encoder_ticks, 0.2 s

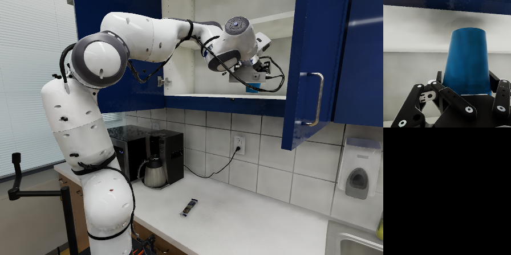R joints -23 -14 4 -108 53 148 -61, 645 -168 741, 91 12 -39, -14 99 -1, 78. Camera -249 -474 696, 79 58 -21, 60 -80 0
1782,1891,2088,822,2650,3726,1354,78

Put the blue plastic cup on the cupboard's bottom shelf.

1798,2049,2105,980,2628,3751,1382,78
